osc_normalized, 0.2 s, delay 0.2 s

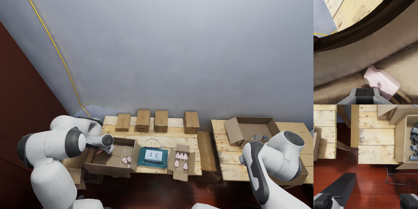R 259 -535 331, 0 2 -100, 3 -100 -2, 78. L 460 403 46, 30 49 -82, -44 -69 -57, 0. Camera -41 -50 1140, 63 3 -77, 5 -100 0

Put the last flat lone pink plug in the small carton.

[0.000, 0.000, 0.000, 0.000, 0.000, 0.000, -1.00, 0.001, 0.000, -0.012, 0.000, 0.000, 0.000, 1.00]
